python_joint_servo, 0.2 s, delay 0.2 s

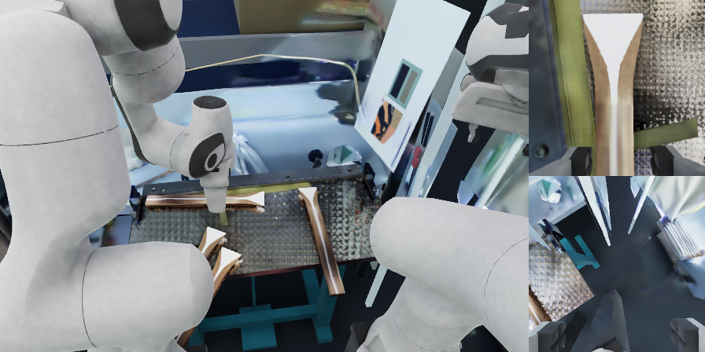R joints -24 -47 -16 -162 -13 116 47, 226 -427 320, 1 0 -100, -53 -85 0, 78. L joints 0 25 -13 -143 23 166 107, 434 95 38, 0 0 -100, -99 11 0, 42. Camera -230 71 744, 71 -10 -70, -14 -99 0
right.servo_j([-0.424, -0.828, -0.287, -2.833, -0.233, 2.021, 0.829])
right.gripper.move(0.078)
left.servo_j([0.008, 0.436, -0.236, -2.489, 0.407, 2.893, 1.871])
left.gripper.move(0.042)

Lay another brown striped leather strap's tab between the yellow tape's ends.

left.servo_j([-0.002, 0.454, -0.226, -2.474, 0.413, 2.891, 1.856])
left.gripper.move(0.044)
